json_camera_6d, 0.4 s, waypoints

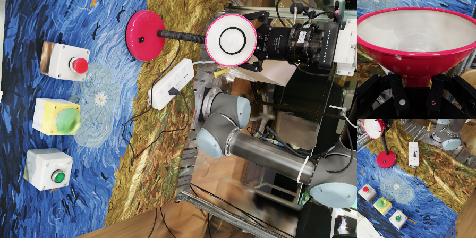R 127 -199 766, -80 -20 57, 5 -96 -28, 51. Camera 623, 79 24 -56
{"arm": {"position": [0.127, -0.199, 0.766], "rotation": [-0.600, 0.198, -0.775, 0.047, -0.959, -0.281], "gripper": 0.051}}

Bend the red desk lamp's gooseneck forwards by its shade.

{"arm": {"position": [0.102, -0.196, 0.741], "rotation": [-0.852, 0.103, -0.513, 0.040, -0.965, -0.261], "gripper": 0.012}}
